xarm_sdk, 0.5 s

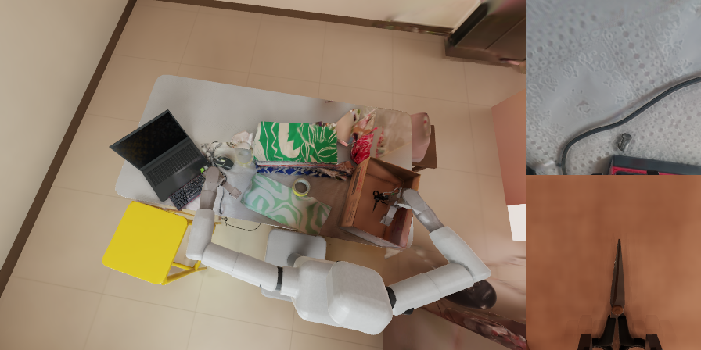R 453 -354 43, 14 -3 -99, 29 96 1, 41. L 397 582 63, 7 13 -99, -88 47 0, 33. Camera 149 284 1251, 27 5 -96, 16 -99 0
right.set_servo_cartesian([452.6, -353.7, 42.9, 179.6, 8.0, 163.2])
right.set_gripper_position(498)
left.set_servo_cartesian([397.0, 581.9, 62.9, -180.0, 8.8, -118.3])
left.set_gripper_position(398)

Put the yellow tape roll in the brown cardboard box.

right.set_servo_cartesian([521.2, -271.0, 190.6, 177.2, 13.1, 172.2])
right.set_gripper_position(495)
left.set_servo_cartesian([396.8, 582.0, 62.8, -179.9, 8.8, -118.2])
left.set_gripper_position(404)
